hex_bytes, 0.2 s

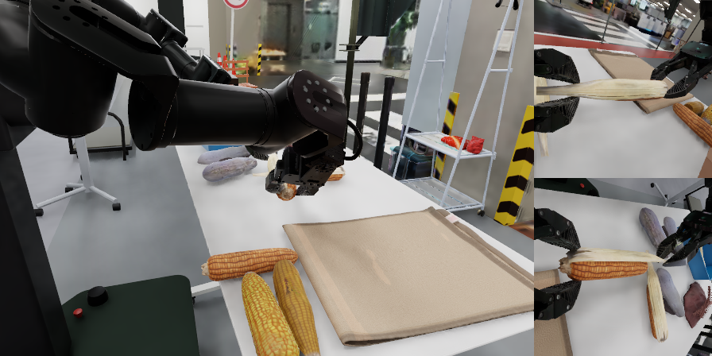R 43 337 703, -18 69 70, 98 17 9, 43. L 16 324 912, 63 48 -61, -63 77 -4, 19. Camera 426, 0 40 92, 100 0 0

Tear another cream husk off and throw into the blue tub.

7FC7FD805800800800A7E8CA7FF7497FF6AC7FDD74
